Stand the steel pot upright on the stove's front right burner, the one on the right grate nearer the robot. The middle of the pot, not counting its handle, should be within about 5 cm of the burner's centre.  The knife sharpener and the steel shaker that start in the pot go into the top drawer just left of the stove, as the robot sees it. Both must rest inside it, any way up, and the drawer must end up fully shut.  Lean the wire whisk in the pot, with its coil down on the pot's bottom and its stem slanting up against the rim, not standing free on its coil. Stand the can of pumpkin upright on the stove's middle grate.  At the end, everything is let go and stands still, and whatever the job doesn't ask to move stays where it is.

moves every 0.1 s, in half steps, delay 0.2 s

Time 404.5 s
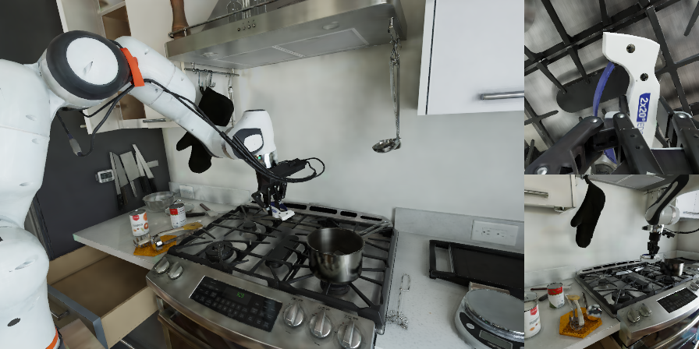C514 R496590464510599511417515445030e416480374

R240548619499508511490e436502535
R292538587498506508490e447500525
R269540580498506508490e440502526
R252542564496508507490e435502524
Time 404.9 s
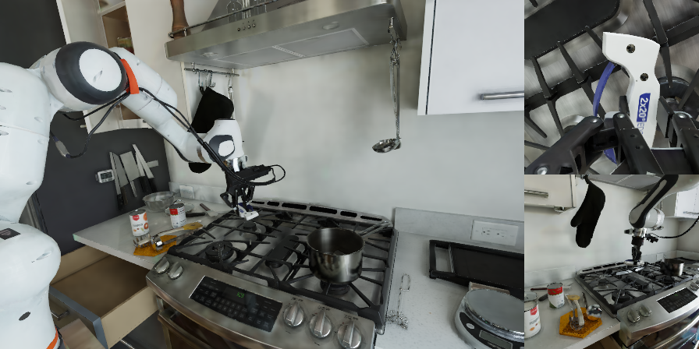C514 R463596482505599510415509448030e408481380

R207548556496508509490e424504523
R275538536497506505490e439502515
R262538521496506504490e434502512
R257540500496508504490e432502507
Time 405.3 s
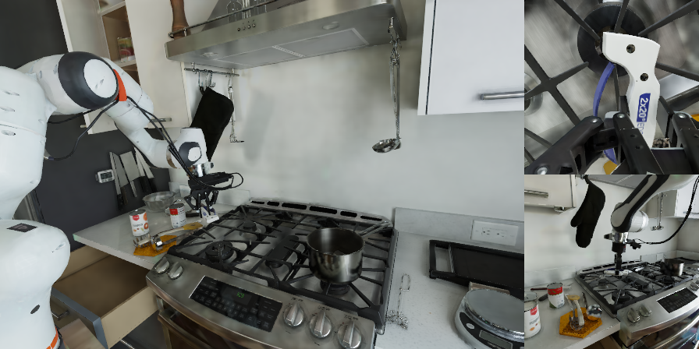C514 R423602493500600508413503450030e398482385

R224542481494508504490e422502504
R291532477496506503490e440500499
R289532462497506501490e438500494
R296532448496506500490e439500492
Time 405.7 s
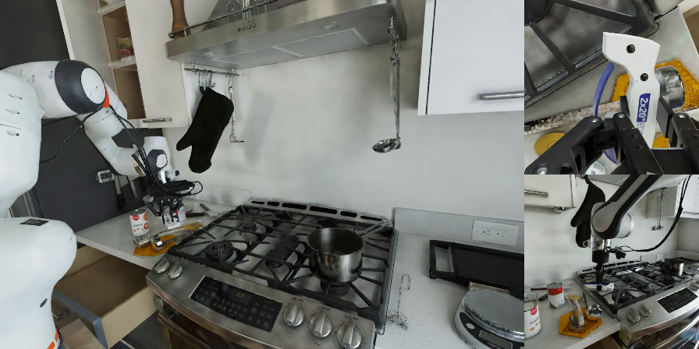C514 R384607494497600504412499453030e388483387

R282534432495508502490e435500488
R273534417495506502490e431500486
R292532410496506500490e435500483
R327528412496506500490e444500481
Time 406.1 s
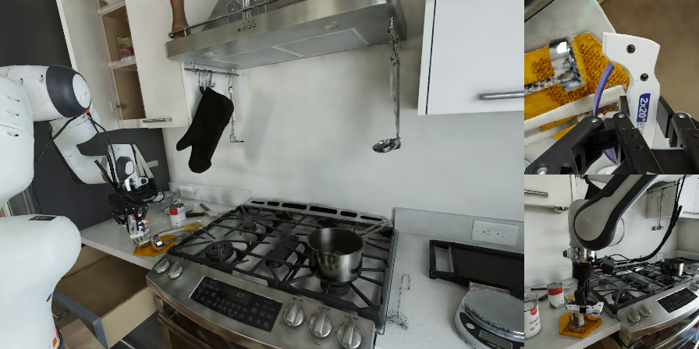C514 R351612486495600500410496456030e378484386

R369524422e457498483
R409518437498504499490e470498485
R448512456e482496487
R478506473e494496490
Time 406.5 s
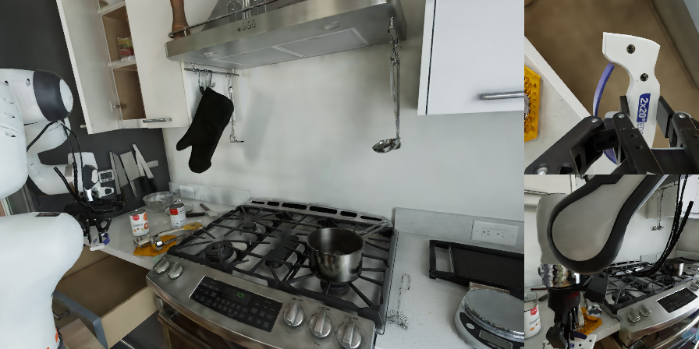C514 R324616474495600497409494459030e369485385

R496504485
R505502489
R505502489
R505502489
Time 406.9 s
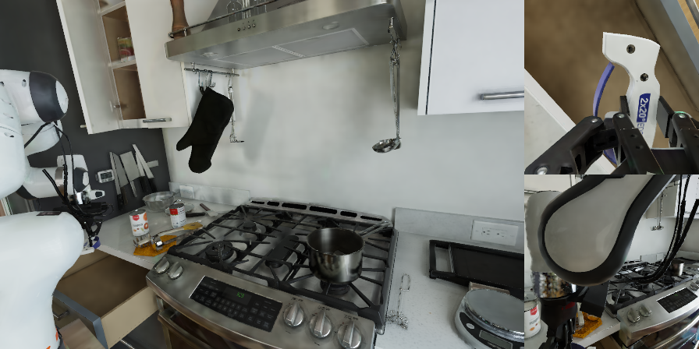C514 R322616472495600497409494459030e368485384

R505502489
R505502489
R503498490
R502494492
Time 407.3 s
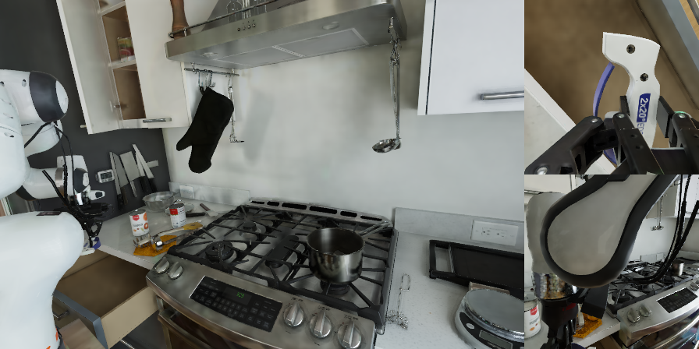C514 R322617472495600497409495459030e368485384

R501492494
R500490496
R501492498
R501496498
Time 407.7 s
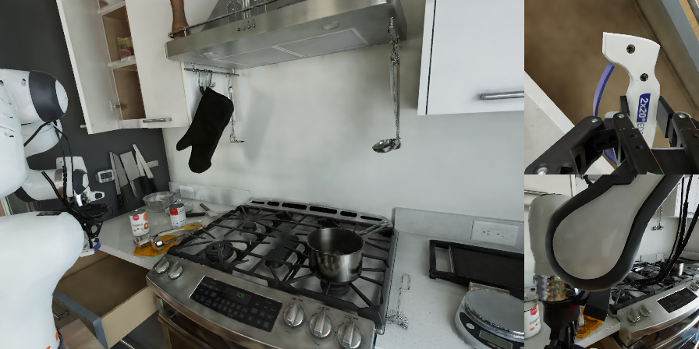C514 R322617471495600498409495459030e368485384

hold
hold
hold
hold
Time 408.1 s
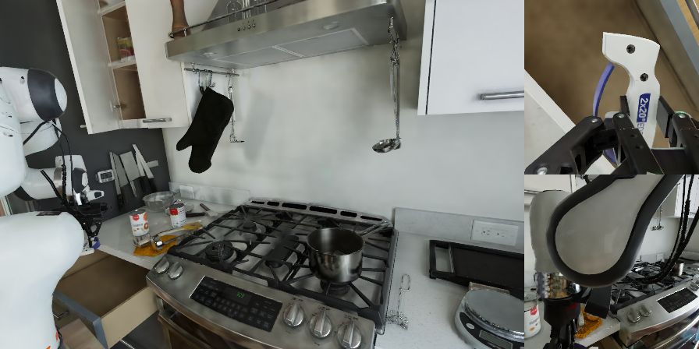C514 R322616471495600498409495459030e368484384

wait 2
R499522502
R499544502
R498572504
R497596505
R496606507
R496612509
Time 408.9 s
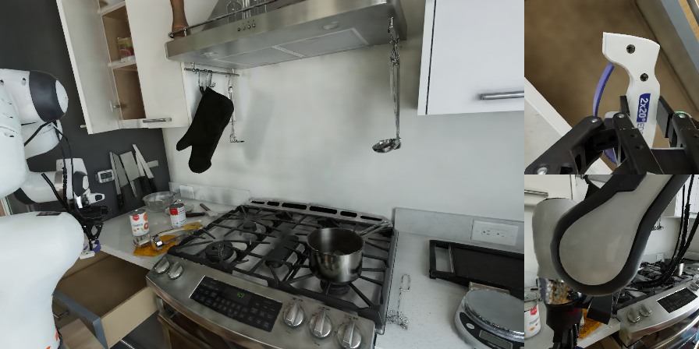C514 R323622470495600498409495459030e367487386

R495612511
R493612514
R491582518
R492582521
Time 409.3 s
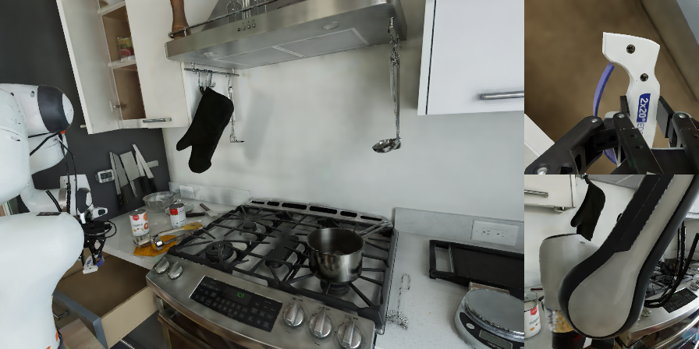C514 R323637468496600497409495460030e365493391

R491586522
R491598522
R492580521
R492588521
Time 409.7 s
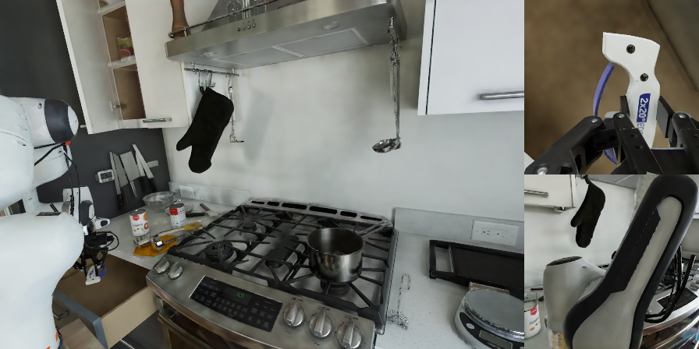C514 R323648468496600497408495460030e362500396

R492594521
R492604521
R492584521
R492588521
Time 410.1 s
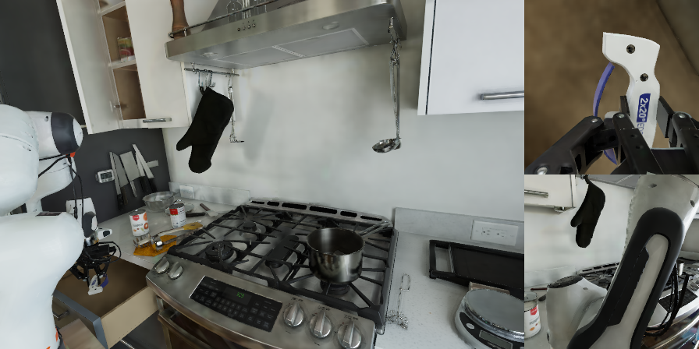C514 R323659468496600497408495460030e360507400

R492584521
R494582521
R494578521
R495566520
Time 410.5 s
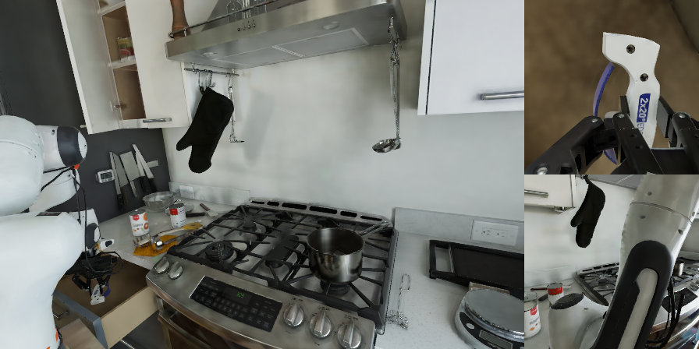C514 R323670468496600497408495461030e359516404

R495558520
R495550520
R496544518
R496540518
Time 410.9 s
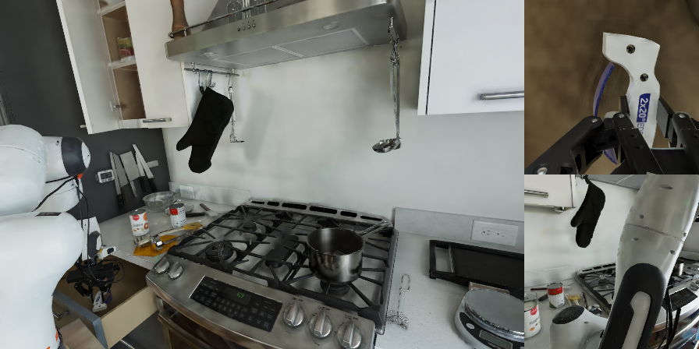C514 R323676469496600497408495461030e358521406

R496538516
R497538514
R497538514
R497534514
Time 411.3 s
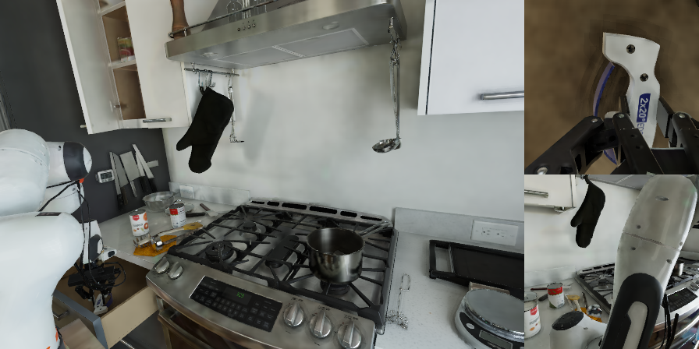C514 R323679469496600497408495461030e358524407

R497528514
R497522514
R497518514
R498516513
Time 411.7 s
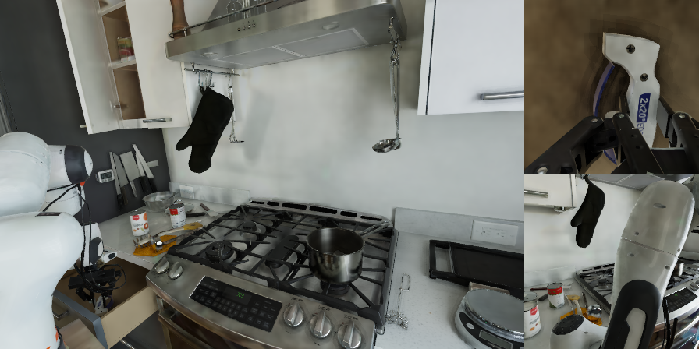C514 R323681469496600497408495461030e357526408

R499516511
R501514507
R500508504
hold
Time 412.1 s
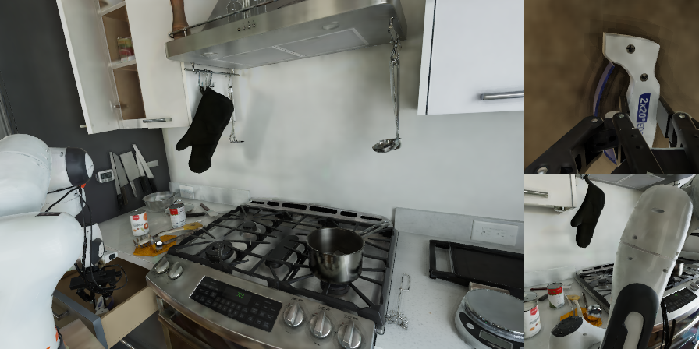C514 R322683471495600498409495459030e357528408

hold
R502502496
R502502496
R502502496
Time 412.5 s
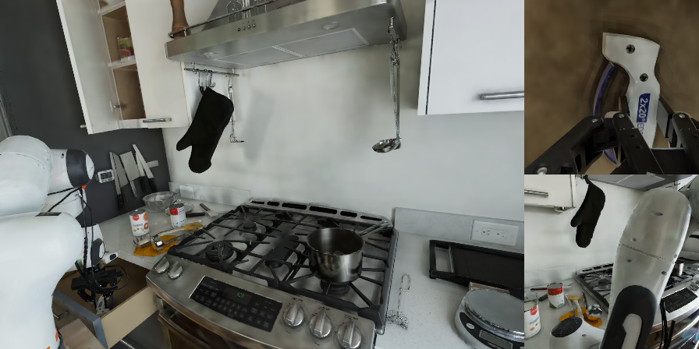C514 R322683471495600498409495459030e357528408

R502502496
R502502496
R502502496
R502502496
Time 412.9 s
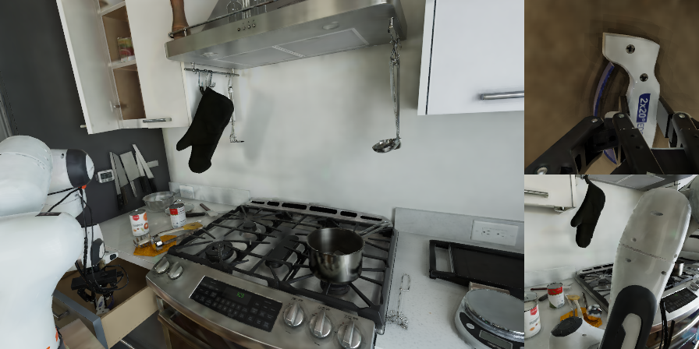C514 R322683471495600498409494459030e357528408

R502502496
R502502496498500499516
R502502496498500499516
R502502496498500499516
R501500498500500500510
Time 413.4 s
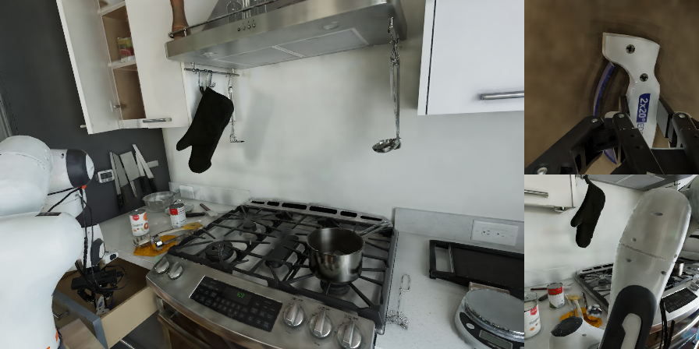C514 R322684471495600498409494459041e357528408

R500500500
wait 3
R500480500
R500462500
R503422499
R504384497
R513348491
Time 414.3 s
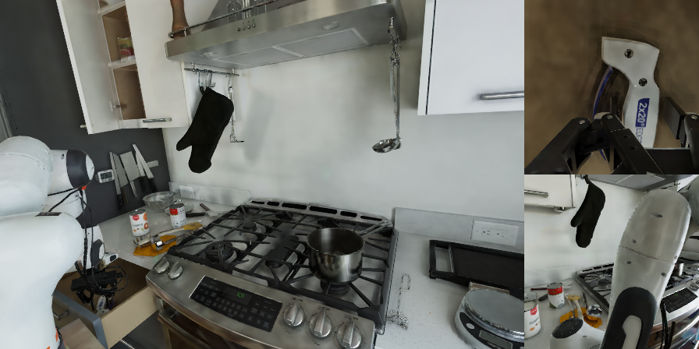C514 R322684471495600498409494459047e357526408

R524324478
R528356471
R537356462495500497500
R542356456495500497500
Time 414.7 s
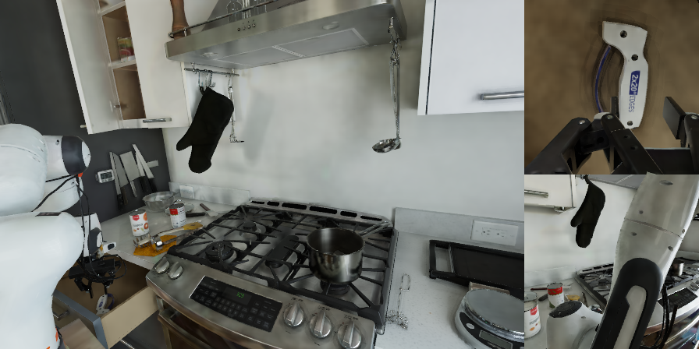C514 R322667473494600500409495459047e359516404

R547346454495500497500
R550334453494500499500
R541366458
R542364456
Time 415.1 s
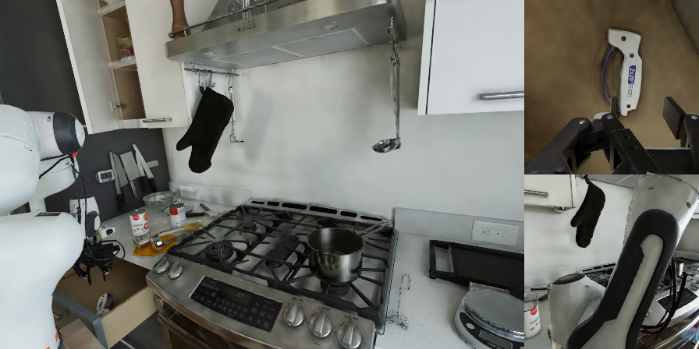C514 R326650471494600500409495459047e363502398

R541362453
R542352452
R545340451
R543352454
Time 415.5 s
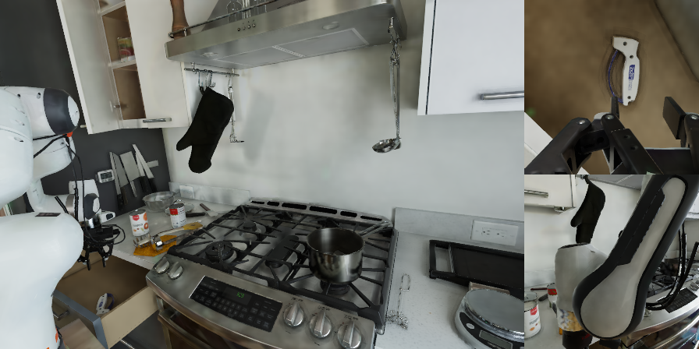C514 R330634469494600499409494460047e368490389

R540368455
R533410461
R524444465
R520470470
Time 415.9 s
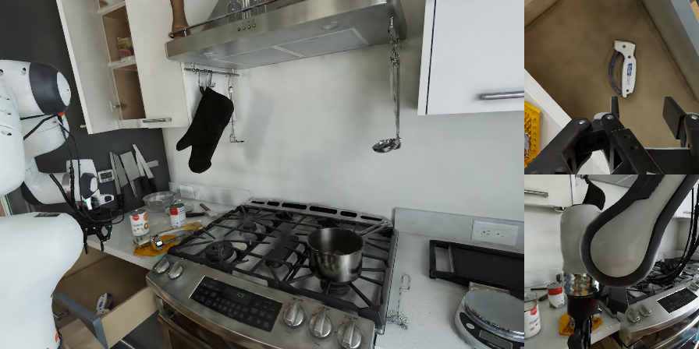C514 R334616467494600499409494460047e373481381

R517482475
R515484478
R513482482
R512480486
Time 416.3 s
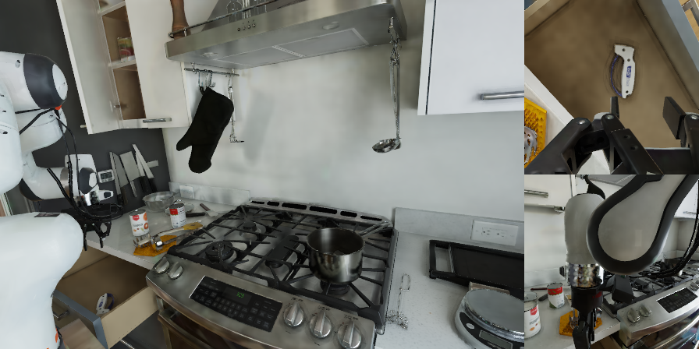C514 R335615465494600498409494459047e374479377

R508482488
R504488493
R502494496
hold
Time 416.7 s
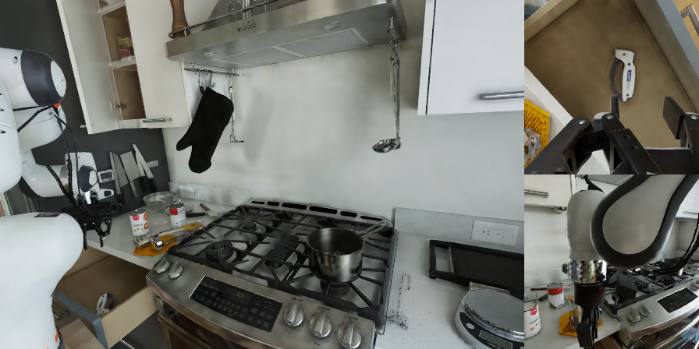C514 R336612463494600497409494460047e375477376

R499506502
R499506502
R498506504
R497504505
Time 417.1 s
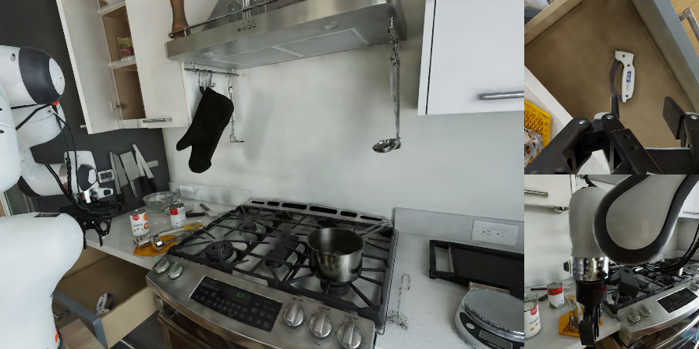C514 R337612462495600497409494459047e376477375

R497504505
R497504505
R497504505
R497504505
R505504512e499504506
R528500529503498499500e508504511
R566496557506498501500e518506518
R615490588511498501500e532508525
R667484614515498501500e548512530
R715482629519498498500e563514536
R762478634521498495500e575518537
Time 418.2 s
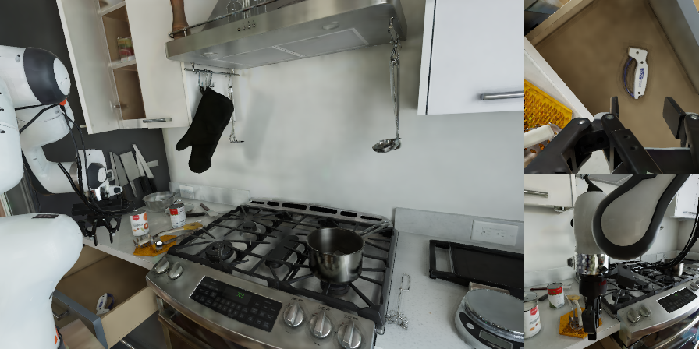C514 R354610473494600501409495459047e381478378

R694486596516498495500e555516529
R719482589517496493500e562518528
R756478578519494489500e573518525
R701482559516494490500e556516519
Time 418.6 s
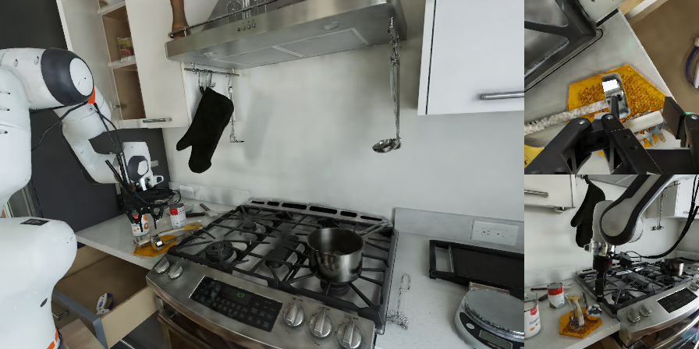C514 R386608486495600508409499459047e390479380

R763476546518496487500e573518514
R810472522518496482500e588520508
R742478517514496485500e568518507
R792472488512496481500e583520499
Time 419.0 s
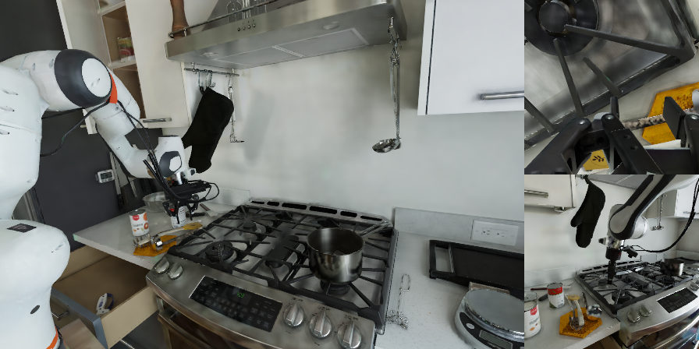C514 R425604492500599516410507457047e401480381

R820468458512496477500e589522491
R744474467510496480500e568518493
R780470431507496477500e580520484
R796466399506496474500e585520473
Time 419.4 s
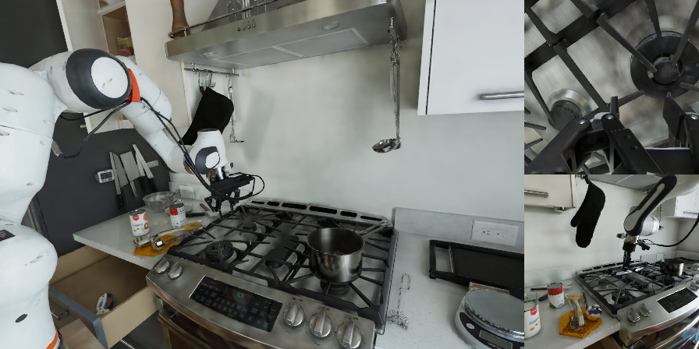C514 R471599485509597521411517458047e413482379

R722472425504496478500e563518480
R742468390503496475500e571518470
R742466368500496473500e569518465
R678474403500496478500e551516474
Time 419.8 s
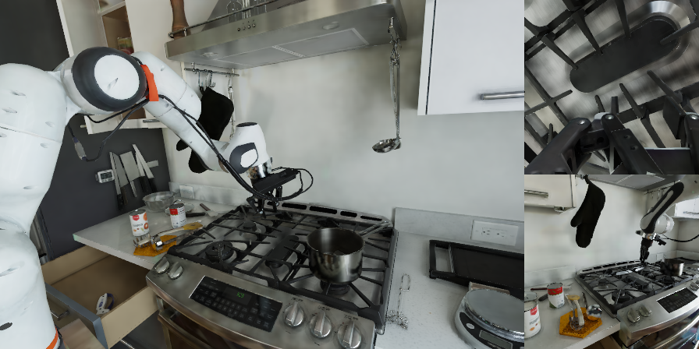C514 R509595468518596522413526458047e424484374

R685472379497498479500e554516468
R674472374497498479500e550516467
R668470369495498478500e549516464
R648472377496498480500e543516468
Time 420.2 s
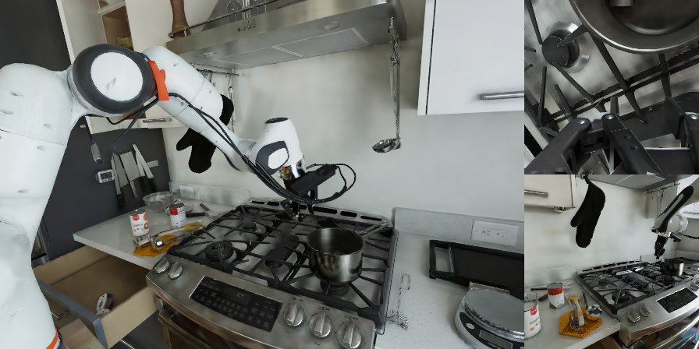C514 R541590444528594521417535457047e433485367

R604480416496498485500e531514478
R559488467498496490500e519510494
R527494504499496493500
R512496521501496494500
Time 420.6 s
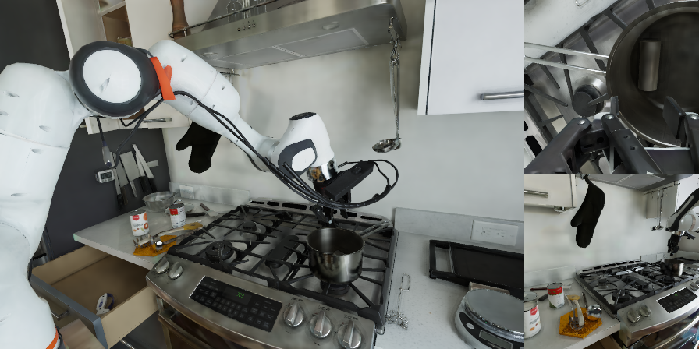C514 R556588428533592519419538456047e437486363

R507496521
R509494518
R511494514
R510496512
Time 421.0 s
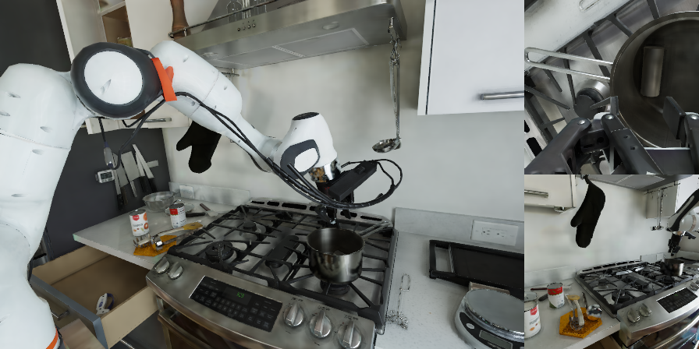C514 R556588429534592519419539455047e438487363

R508498506
R506500501
R504500497
hold
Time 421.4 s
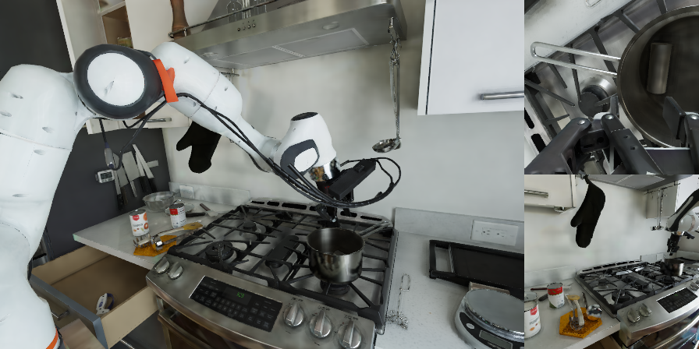C514 R557587431535591520421541455047e438487364

hold
hold
hold
hold
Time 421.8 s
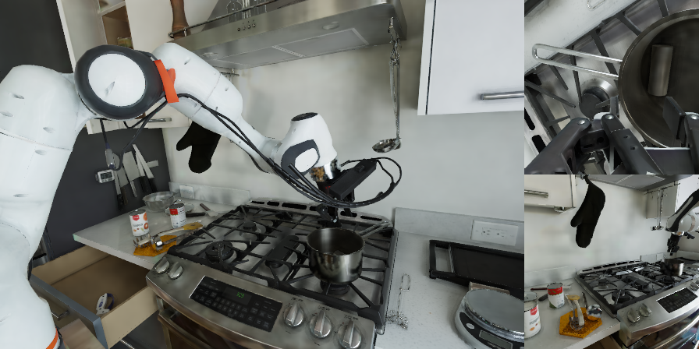C514 R557588430536591520421541455047e439488364

R500518500
R504538502
R505562503
R505580503
R505586503
R504584502
R502580501
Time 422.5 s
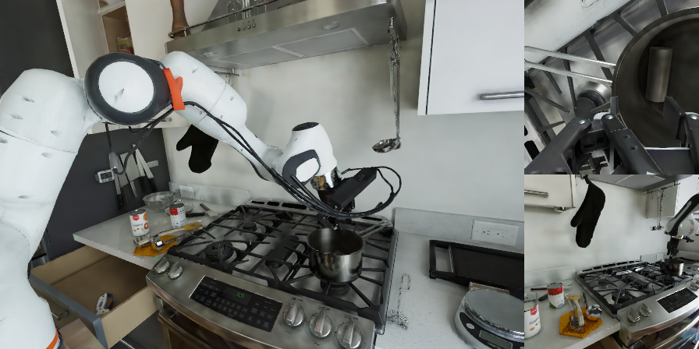C514 R558599430535591520421540455047e442492366

R501574503
R501572503
R501566503
R503550504
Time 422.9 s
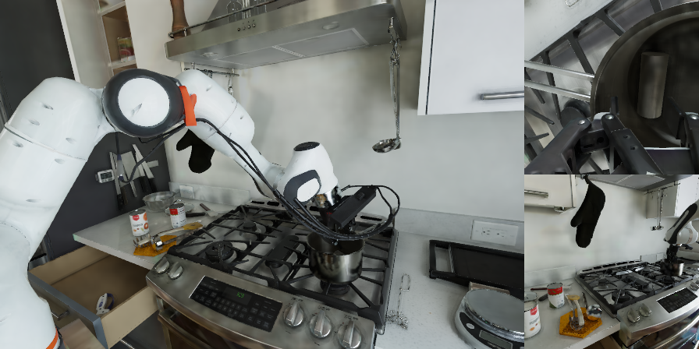C514 R558609430535592519421540455047e445496368

R504542502
R505534503
R505530503
R503526504
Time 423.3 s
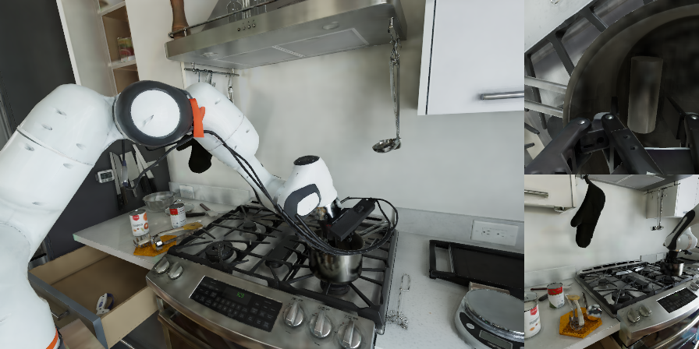C514 R557617430535592519421540455047e448500369

R503522504
R503520504
R503518504
R504520502
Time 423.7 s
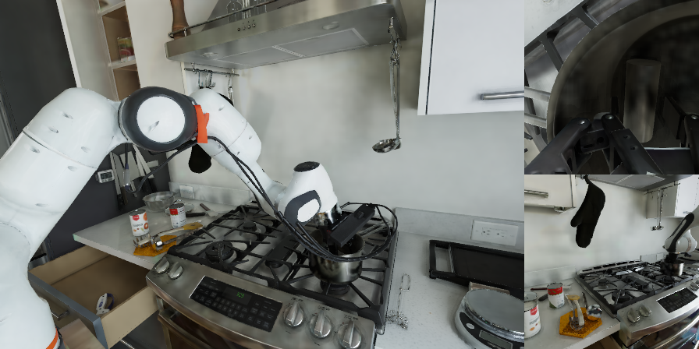C514 R558620430535592519421540455047e449502370

R504518502
R504512502
R504506502
R502506501
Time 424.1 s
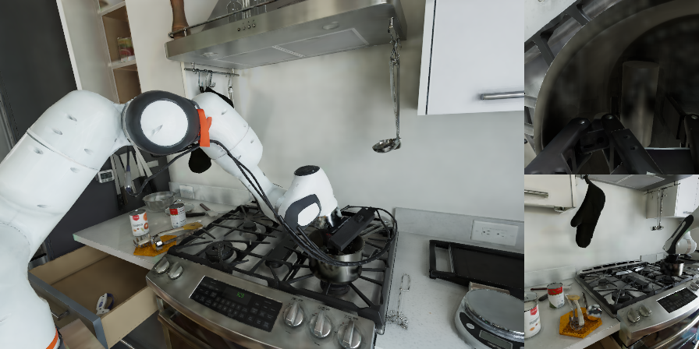C514 R558622430536591519421541455047e450503370

R502506501
R502506501
R502506501
R502506501
R500506500
R500506500
R498506499
R498506499
R498506499
R498506499
R498506499501500503460
R498506499501500503460
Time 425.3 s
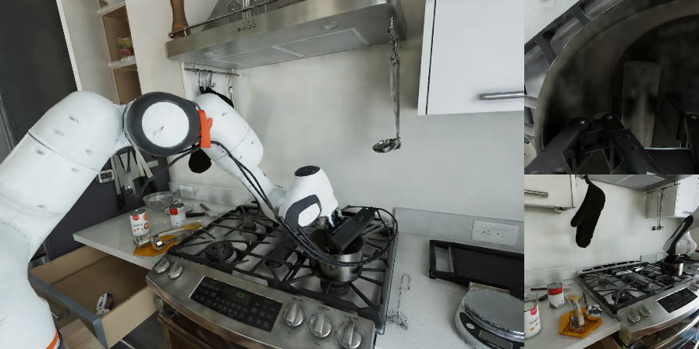C514 R558622431536591520421541455047e450504371

R498506499501500503460
R496504500499500502466
R496502500499500502470
R496502500499500502470
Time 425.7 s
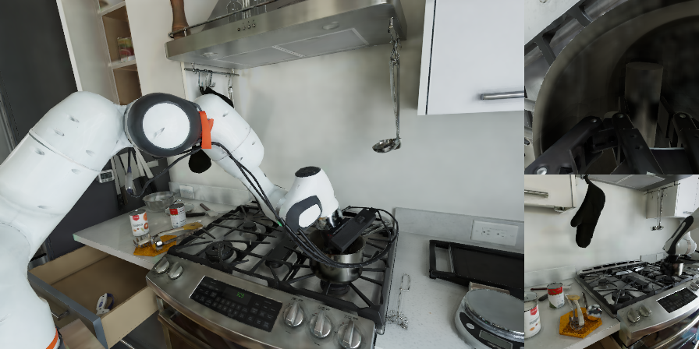C514 R559623431536591520421541455031e450504370

R496502500499500502470
R496502500
R496502500
R496502500
R496502500
R496488500
R496474500
R496446500
R496418500
R494388499
R492364498
R487342496
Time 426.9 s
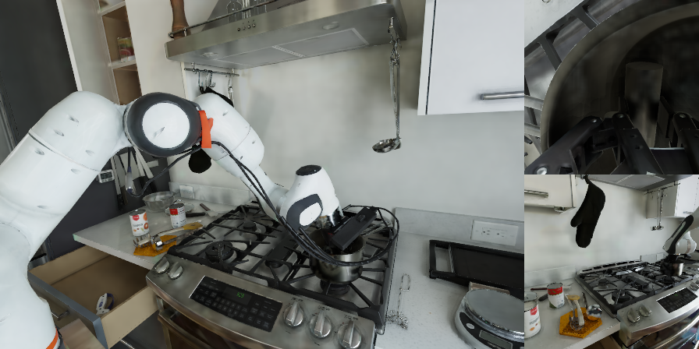C514 R560618431536591520421541455031e449501369

R484332492
R470324483
R469364482
R457364474
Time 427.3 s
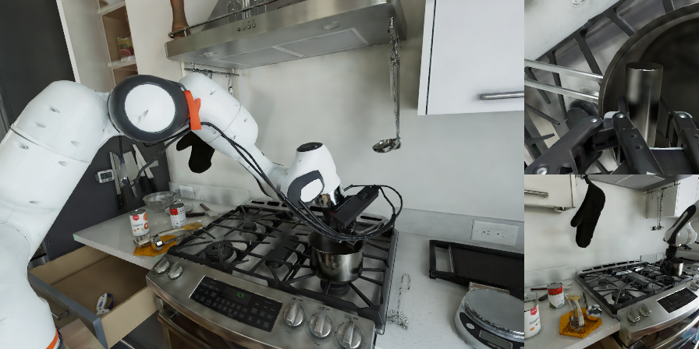C514 R560601432536591520421541455031e445495367

R443382467
R431390459
R436414462
R445438466
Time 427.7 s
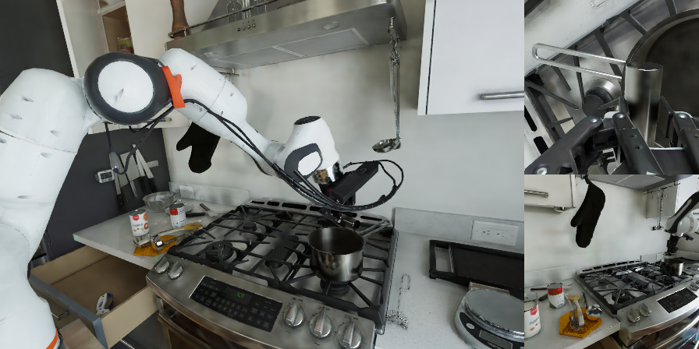C514 R558586431536591521421542455031e439488364

R456460472
R465472476
R473476482
R482476487
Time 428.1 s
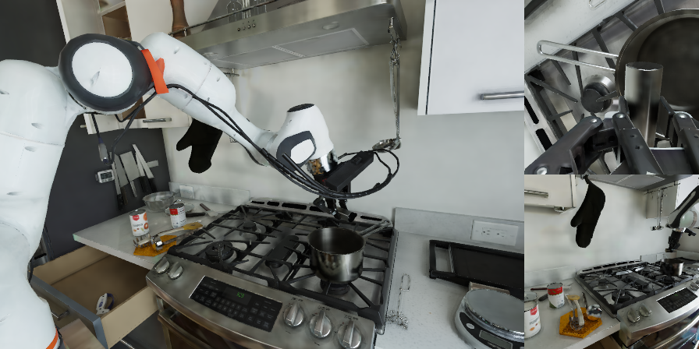C514 R554582429535591520421540455031e434483362

R490478493
R497486496
R502494501
R504502504
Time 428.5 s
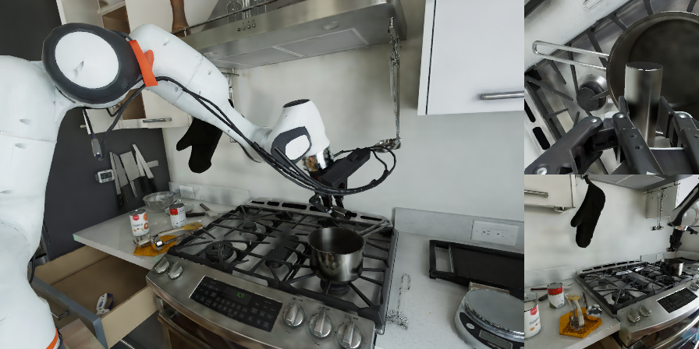C514 R551578427535592520420540455031e431481360

R506506505
R506506505
R506506505
R506504505
R506504505
R506504505
R506502505
